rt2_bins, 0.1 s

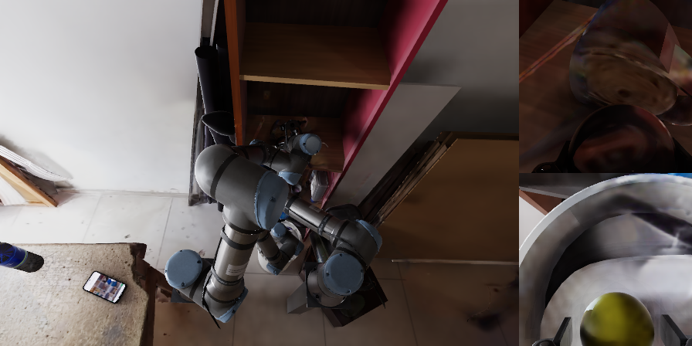R 336 -84 -428, 14 2 -99, 17 -99 0, 79. L 582 -84 220, 59 22 -78, 36 -93 0, 81. Camera -164 28 1165, 53 0 -85, 3 -100 2

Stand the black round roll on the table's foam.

0 128 128 138 128 128 128 25 120 128 139 128 128 127 136
